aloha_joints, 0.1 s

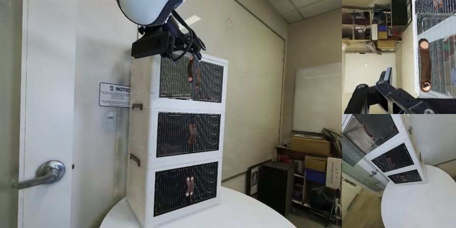R joints -84 -52 96 -86 -14 94 92, 570 203 694, 24 -88 -42, 97 25 2, 86. Camera 136 565 532, 82 -57 -3, -57 -82 5
[-1.463, -0.902, 1.668, -1.495, -0.247, 1.639, 1.608, 0.98]

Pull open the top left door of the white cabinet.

[-1.289, -0.873, 1.585, -1.643, -0.258, 1.655, 1.620, 1.00]
